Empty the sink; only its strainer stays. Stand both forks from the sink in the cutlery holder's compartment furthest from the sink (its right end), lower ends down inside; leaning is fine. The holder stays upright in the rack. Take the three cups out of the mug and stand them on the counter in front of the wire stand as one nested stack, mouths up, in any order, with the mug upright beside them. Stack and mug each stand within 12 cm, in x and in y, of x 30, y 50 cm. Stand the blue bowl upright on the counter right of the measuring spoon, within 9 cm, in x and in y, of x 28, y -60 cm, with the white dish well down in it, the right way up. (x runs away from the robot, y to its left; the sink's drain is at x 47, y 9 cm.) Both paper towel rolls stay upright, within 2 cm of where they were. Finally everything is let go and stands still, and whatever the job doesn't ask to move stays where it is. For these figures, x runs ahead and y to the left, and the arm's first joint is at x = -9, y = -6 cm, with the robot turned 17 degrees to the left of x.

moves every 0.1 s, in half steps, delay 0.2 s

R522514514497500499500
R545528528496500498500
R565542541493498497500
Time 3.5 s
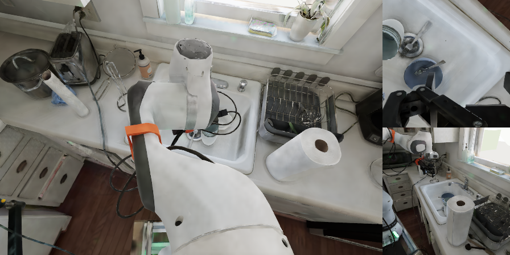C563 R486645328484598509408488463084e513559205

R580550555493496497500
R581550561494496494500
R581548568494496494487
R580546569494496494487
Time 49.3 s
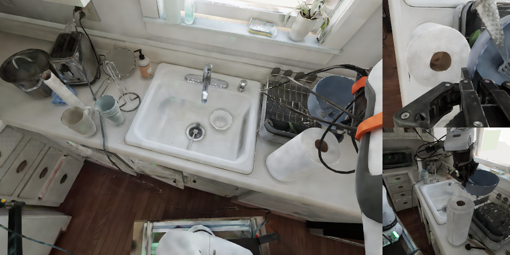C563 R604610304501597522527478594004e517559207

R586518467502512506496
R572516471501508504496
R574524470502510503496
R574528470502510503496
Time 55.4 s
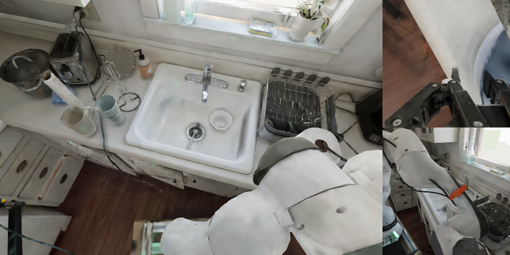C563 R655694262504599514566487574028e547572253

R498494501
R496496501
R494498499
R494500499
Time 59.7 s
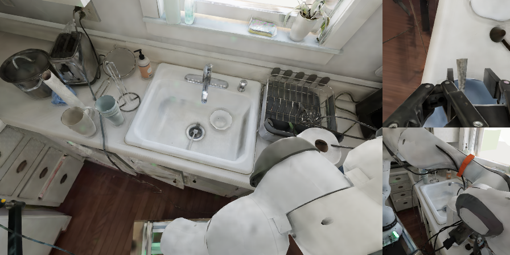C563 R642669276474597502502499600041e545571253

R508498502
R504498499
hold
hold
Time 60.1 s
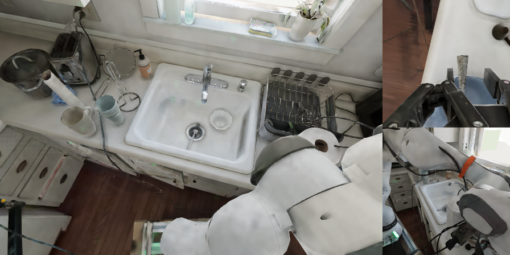C563 R643670276475597500501501600041e546572254

hold
hold
hold
hold
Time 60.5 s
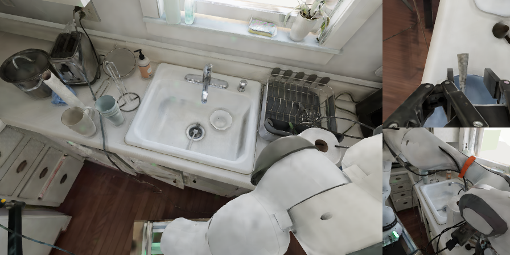C563 R643670276476597500501501600041e546572254

R497524499501494502500
R497548499501486502500
R493564500501486502500
R489574498503488501500
R487564499503492501500
R486552500503494501500
R487536502506494501500
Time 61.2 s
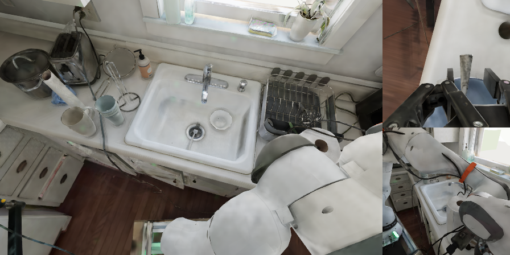C563 R643677276476597498498502600041e547574255

R488526503506496501500
R491518504507496500500
R492512506507496500500
R493508507508496502500
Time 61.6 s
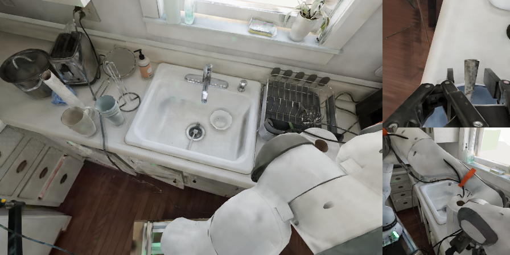C563 R642682275476597496497503600041e548574256

R491506508507496503500
R491506508507496503500
R493506507506496501500
R493504504506498501460
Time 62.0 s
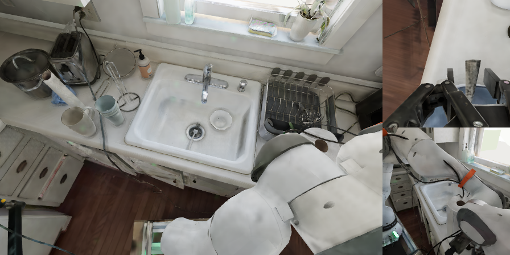C563 R642683275476597497497502600041e548574256

R497502502503498501460
R498500501502500499462
R500498500500500500471
R500496500500500500481
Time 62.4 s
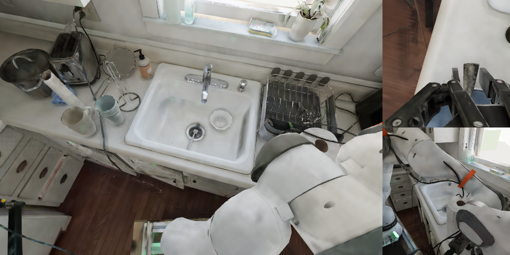C563 R641684276476597499495500600024e548574256

R500496500500500500483
R500496500500500500483
R500496500500500500483
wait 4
R500484500
R500470500
R498444504502504499490
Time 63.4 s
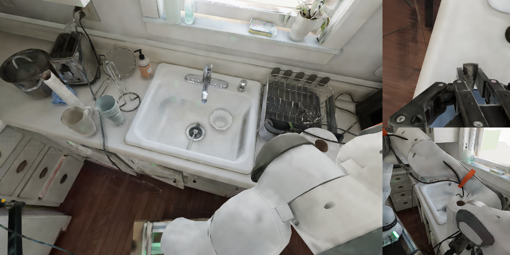C563 R641683276476597499495500600017e547574256

R496422505502508499490
R491400516508522497490
R487388523512536497490
R482388531517546496490
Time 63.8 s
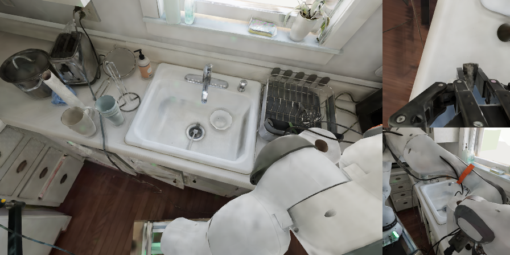C563 R642677278478597503496496600017e545572253

R478394539521552498490
R472404540524554503490
R471412543525554505490
R475444531518540505490
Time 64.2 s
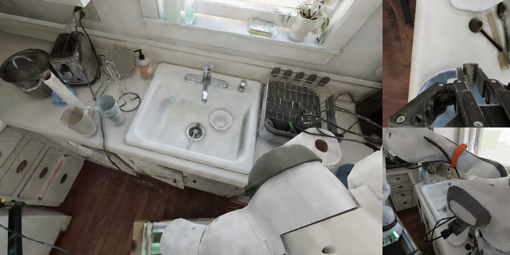C563 R643661282484597516516487598017e540566246

R481472518509526503490
R487496509502516503490
R493510507499510503490
R497514507499508503490
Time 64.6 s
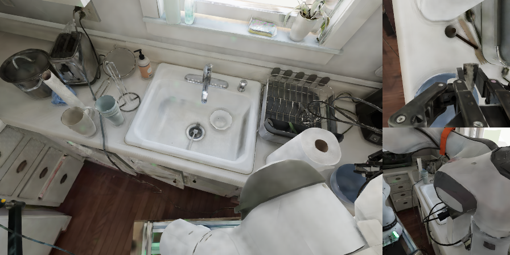C563 R640650286486595528532478592017e535562240

R497512507498508501490
R501508504498506501490
R501504502
hold
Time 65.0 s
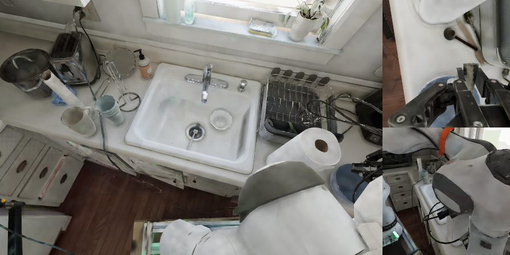C563 R639651286486595529535478591017e534562239

hold
hold
hold
hold
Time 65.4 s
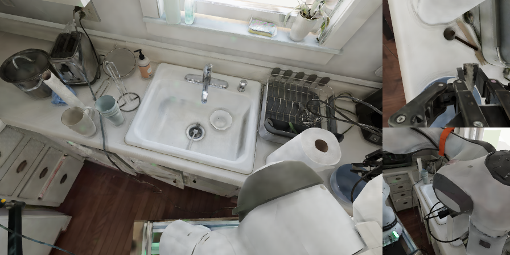C563 R639652287486595528536478591017e534562239

hold
R500480514507514503490
R499460527515528504490
R497442535523538506490
R494428538527542508490
R488422537531544511490
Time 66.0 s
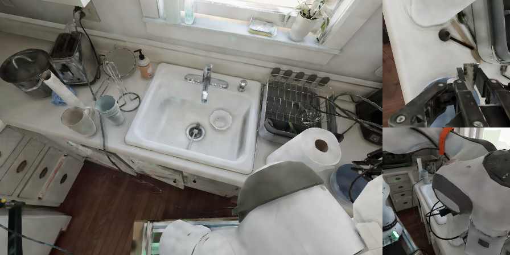C563 R640650289488594533543476587017e534562239

R484424537532544512490
R481428537533544514490
R479430538533542517490
R481432539533540521490
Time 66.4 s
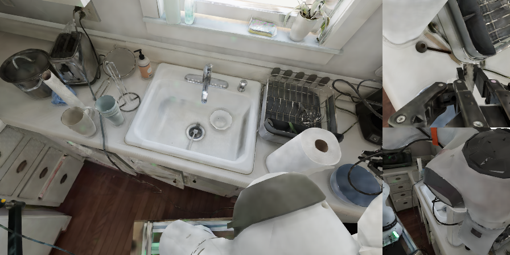C563 R641640295493588547563467571017e531560234

R483432540533540521490
R488436539534538523490
R488438539534538526490
R490440540535536527490
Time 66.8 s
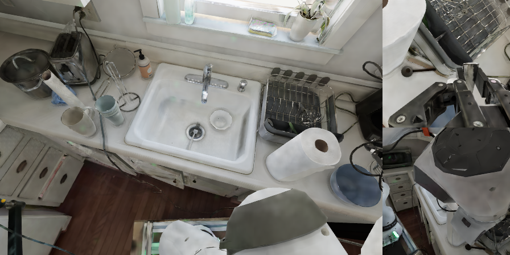C563 R641630301497578562579464550017e528559229

R493440540533536528490
R498442540533532531490
R500444540534532533490
R505448540532528534490
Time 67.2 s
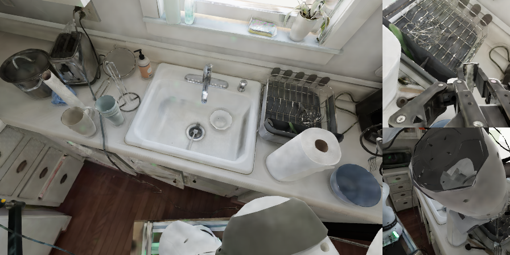C563 R642622307500566575591469527017e527559227

R510452537533528536490
R516460535532524537490
R520468534531522539490
R524478537530518542490
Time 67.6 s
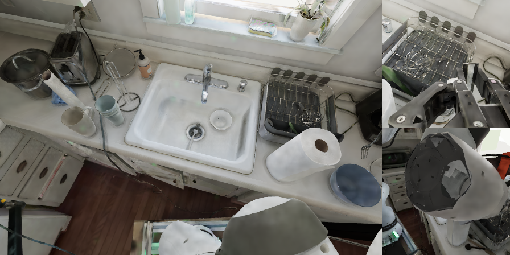C563 R644614313503552585598481508017e527559227

R527484537529516543490
R534490537529512543490
R539496537530510545490
R543518532527506544490
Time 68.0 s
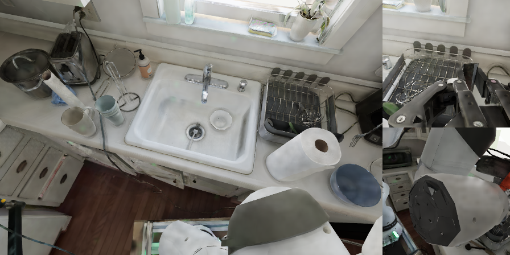C563 R647611317505538592600502494017e529560231

R547542527526504543490
R536568514517502529490
R525586505509498518490
R512592499504496509490
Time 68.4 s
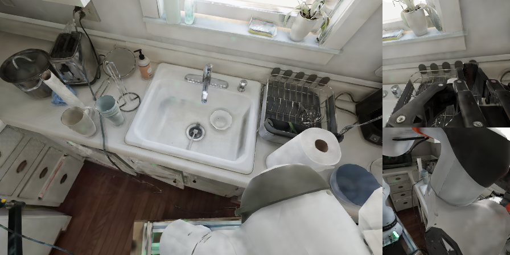C563 R651614322504524597597524490017e535562239

R503564498502494503490
R498564494504494499490
R496560493505494497490
R492560491507494496490
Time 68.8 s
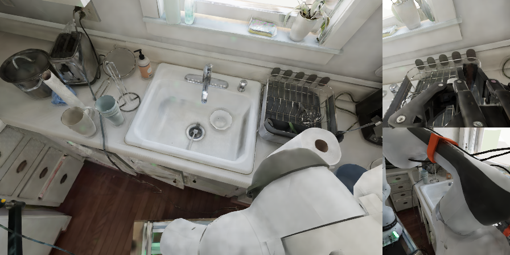C563 R654628322503524597595531489017e541566246

R493546493507496496490
R491538494506496498490
R492530496506494498490
R491524497508494497490
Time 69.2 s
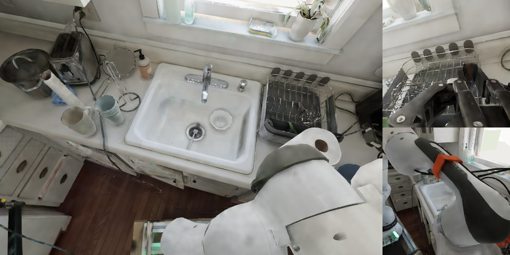C563 R654637321503525597595531489017e544569248

R493518497507494496490
R493516497507494496490
R493514497507494496490
R493512497508496497490
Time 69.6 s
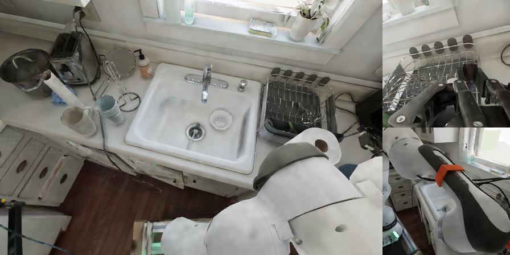C563 R654642320503525597595531489017e545570250

R493510497508496497490
R491510497508496497490
R491510497508494497490
R492504498508494497490
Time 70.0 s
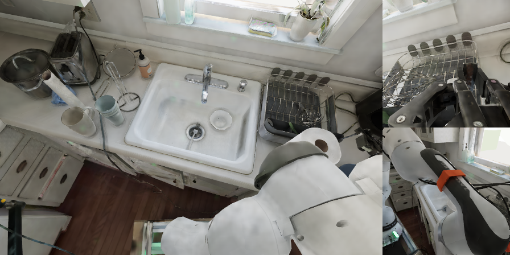C563 R654645320503525597595531489017e546571251

R492500498508494497490
R494496499507496496490
R493494500507496496490
R493492500507496496517
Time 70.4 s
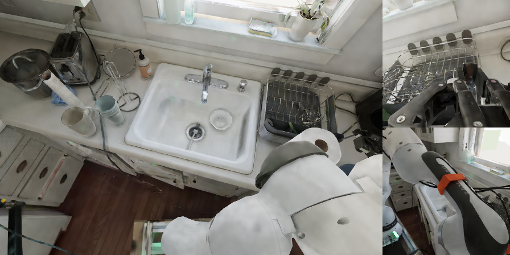C563 R654647320503524597595531489017e547571251

R493492500506496498517
R494492499506496498517
R496494498503496498510
R499496498
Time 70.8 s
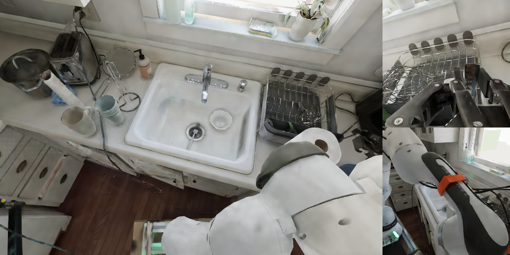C563 R653647320502523597595530491028e547572251

hold
hold
hold
hold
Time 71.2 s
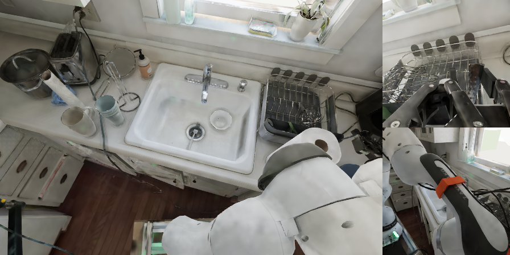C563 R653646320501521598595529492034e548572250

hold
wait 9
R500494478
R498486458
R491462432497500499500
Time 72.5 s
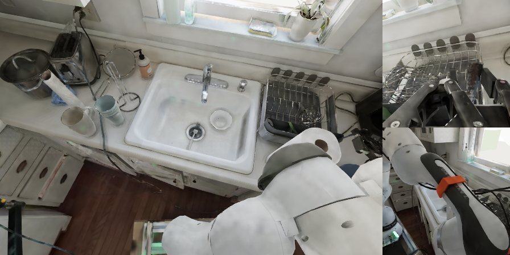C563 R653646320501522598595529493034e548572250

R480440412498500497500
R444408441492498488500
R409388474488496482500
R378384516482494473500
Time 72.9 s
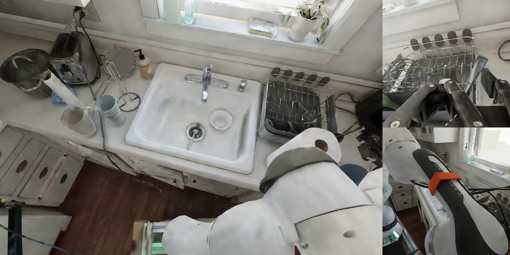C563 R654643311501526597596526492034e546569246

R393414528488498482500
R383422537488496479500
R388448534487496480500
R386462535484494479500
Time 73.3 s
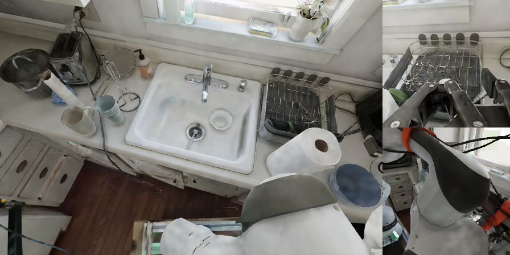C563 R643627311501535593599512495034e532561233

R386466538486494478500
R410478526491496487500
R408490525490496485500
R407500526486494483500
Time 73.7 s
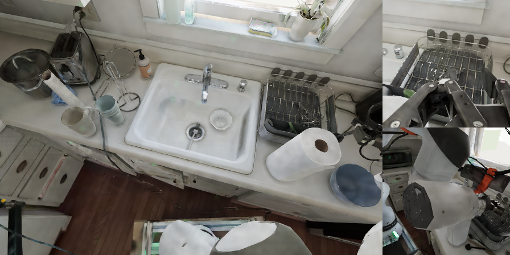C563 R630620317502544590600498498034e521558220

R400506530485492481500
R393510538484490479500
R391516539483490478500
R396524535483490478500
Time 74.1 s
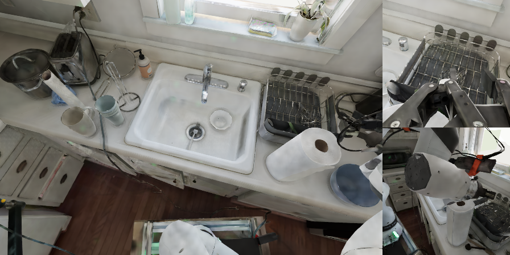C563 R620618322503550586599487504034e514557213

R398532534483488478500
R398540531483488478500
R405544530483488478500
R405552530483486478500
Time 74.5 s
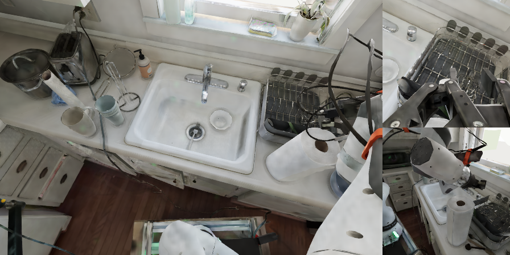C563 R606619329505558581596474513034e509558209

R406556529483484478500
R410558526483484478500
R413564524485484477500
R415570523485484477500
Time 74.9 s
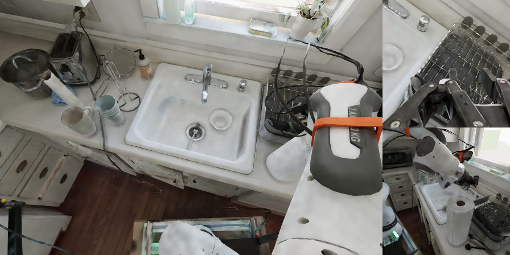C563 R594625335506565576590464524034e506558208

R416572522483482478500
R420578520483480478500
R426582518483480478500
R431586519482478476500
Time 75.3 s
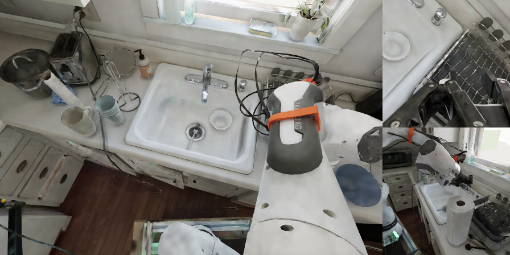C563 R583633340507570571583457535034e505558209

R436592519482478476500
R441596520480476477500
R444598520480476477500
R448602520480474477500
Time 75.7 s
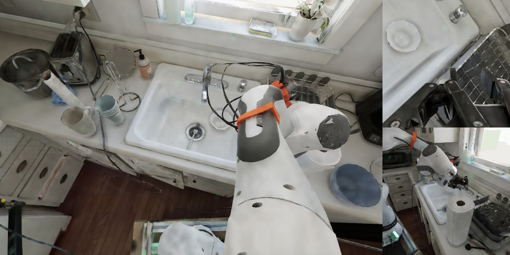C563 R572643343507575565574452547034e505557212

R450604519481474479500
R452604518481472479500
R456606517480472480500
R459606518480472480500
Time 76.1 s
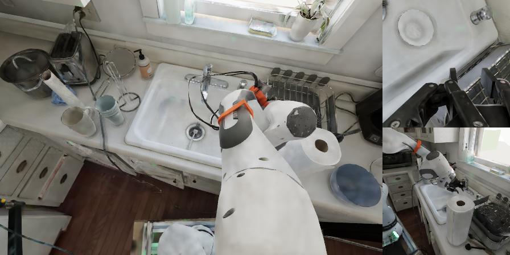C563 R564655347508580559562450560034e507557219

R462606518481472482500
R466606520479470483500
R468606521480468484500
R473602525481470486500
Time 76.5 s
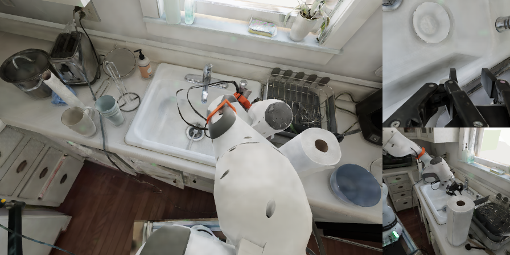C563 R558668350507585552549452573034e510557229

R477602530481468486500
R478604532481468486500
R479602533481468489500
R481604532482468491500
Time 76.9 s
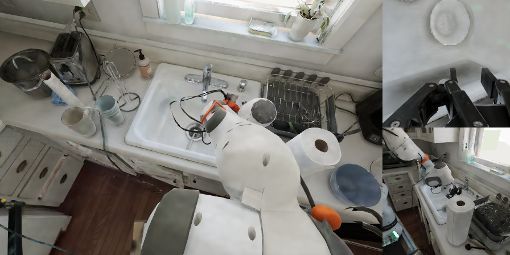C563 R553681352506590544534457584034e513558240

R482606534482466491500
R483604533483466492500
R486606533481466493500
R488608532481466493500
